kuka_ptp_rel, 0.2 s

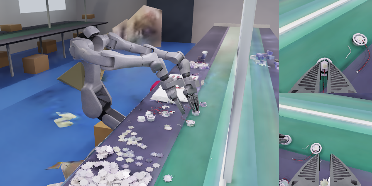R joints 3 -38 -93 -85 130 -43 -49, 677 -88 117, 48 11 -87, 24 -97 1, 33. L joints 16 30 65 -58 -42 59 -29, 725 152 37, 38 -30 -88, -62 -78 0, 22. Camera 967 -1663 813, -33 88 -34, 94 35 0

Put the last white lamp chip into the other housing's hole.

R: GRIP(34.4)
L: GRIP(22.1)
